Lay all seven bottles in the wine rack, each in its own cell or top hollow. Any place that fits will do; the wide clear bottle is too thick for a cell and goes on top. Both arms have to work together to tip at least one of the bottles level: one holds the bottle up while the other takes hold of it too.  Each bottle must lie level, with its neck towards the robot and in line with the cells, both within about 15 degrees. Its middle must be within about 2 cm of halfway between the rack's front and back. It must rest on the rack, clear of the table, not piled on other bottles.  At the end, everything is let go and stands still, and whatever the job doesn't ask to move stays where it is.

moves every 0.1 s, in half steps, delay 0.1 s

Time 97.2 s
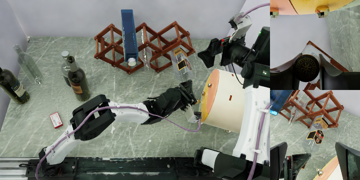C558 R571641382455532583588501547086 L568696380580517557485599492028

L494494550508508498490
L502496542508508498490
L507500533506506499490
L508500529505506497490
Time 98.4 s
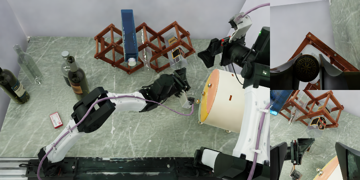C558 R571641382455532583588501547086 L564696396580515559485599495028

L505500505
L507498503
L507498503
L507498503
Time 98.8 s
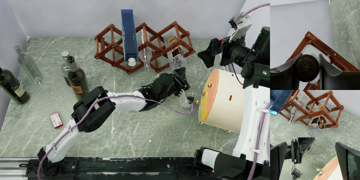C558 R571641382455532583588501547086 L564697397580515558485599495028

L505498503
L502498502
hold
L500496502
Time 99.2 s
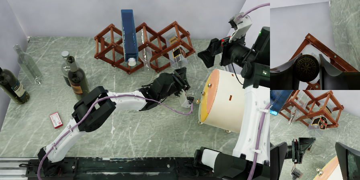C558 R571641382455532583588501547086 L565697397581515557485599495028

hold
hold
hold
hold
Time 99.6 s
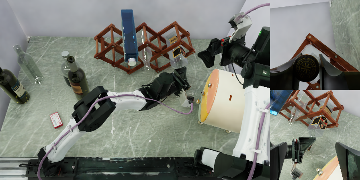C558 R571641382455532583588501547086 L565696397581515557485599496028

hold
L504504499504496499490
L508510500506494501490
L508510500506494501490
L504504501506494499490
L500494502504496497490
L500484502505496495490
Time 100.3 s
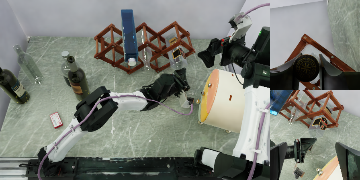C558 R571641382455532583588501547086 L565700398580516558483598496028

L500482502503496495490
L500484502503496495490
L500486502503496495490
L500490502
